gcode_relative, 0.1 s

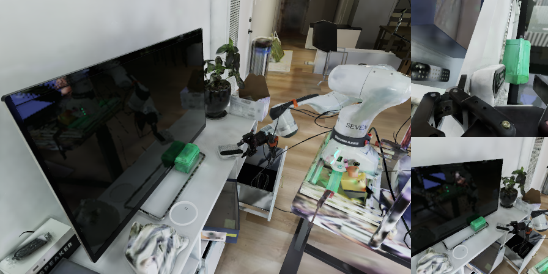R 443 48 541, 46 83 -32, 16 27 95, 87. Camera 12 960 1301, 49 -67 -56, -81 -58 0

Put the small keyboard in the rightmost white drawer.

G91 G1 X-0.6 Y-0.4 Z1.0 A0.2 B0.1 C0.0 S60.2
